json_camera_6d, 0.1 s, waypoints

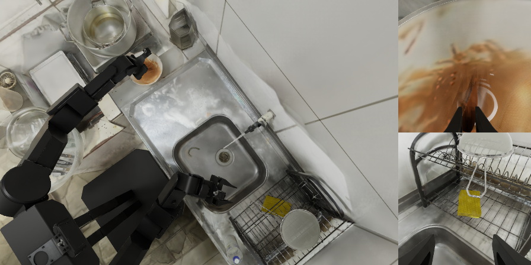R 125 238 913, 91 30 28, -28 95 -9, 54. L -266 -311 1163, 28 -16 95, 67 74 -7, 12. Camera 1287, 0 -10 -99
{"right": {"position": [0.125, 0.238, 0.913], "rotation": [0.298, -0.007, -0.955, -0.282, 0.955, -0.095], "gripper": 0.054}, "left": {"position": [-0.266, -0.311, 1.163], "rotation": [0.690, -0.650, -0.318, 0.666, 0.743, -0.072], "gripper": 0.012}}

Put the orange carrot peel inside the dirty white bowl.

{"right": {"position": [0.125, 0.238, 0.913], "rotation": [0.292, -0.012, -0.956, -0.279, 0.955, -0.097], "gripper": 0.055}, "left": {"position": [-0.260, -0.308, 1.167], "rotation": [0.690, -0.646, -0.325, 0.665, 0.744, -0.068], "gripper": 0.000}}
